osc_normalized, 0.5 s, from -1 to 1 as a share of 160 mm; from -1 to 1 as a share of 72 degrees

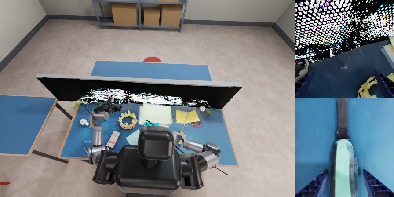R 243 -99 16, 15 35 -93, 93 -38 1, 61. L 535 322 200, 77 -21 -60, -27 -96 -1, 103. Camera -95 9 1275, 55 1 -83, 4 -100 1

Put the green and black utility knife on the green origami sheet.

[0.007, 0.001, 0.016, 0.001, -0.001, 0.002, 1.00, 0.000, 0.000, 0.000, 0.000, 0.000, 0.000, -1.00]
